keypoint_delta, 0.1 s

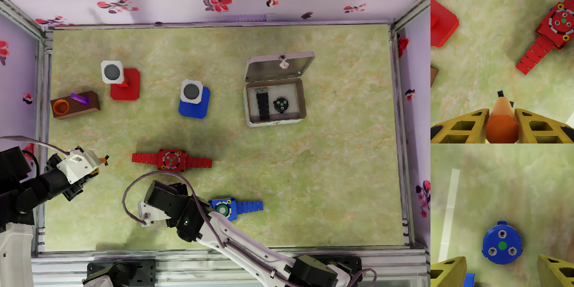R -134 809 -102, -41 91 -5, -19 -3 98, 54. L -314 696 13, 38 83 41, 60 12 -79, 18. Camera 862, 0 100 9, 100 0 0

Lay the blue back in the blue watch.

R499509499505500495506502505 L500500500491498512508502489
